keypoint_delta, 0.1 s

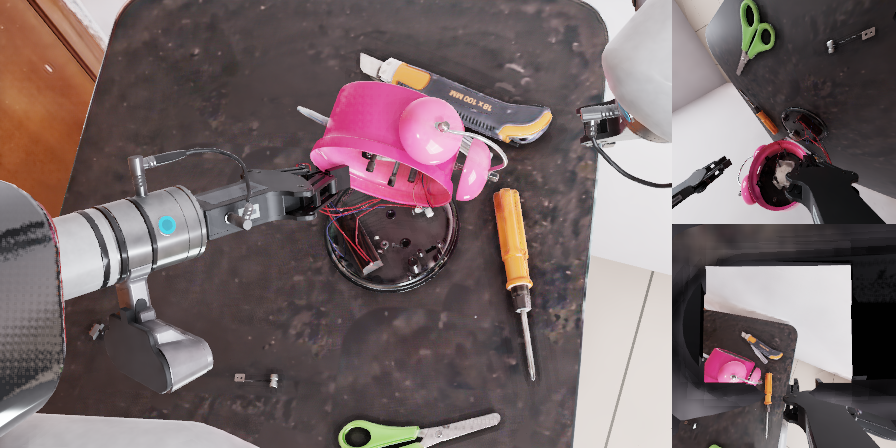R 74 694 352, -2 94 34, 100 0 5, 37. L -162 776 375, 70 55 46, -72 49 50, 4. Camera 847, -19 90 39, 98 20 0

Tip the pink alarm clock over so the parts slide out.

R500500500496500500504500500 L491493510503508485497509494
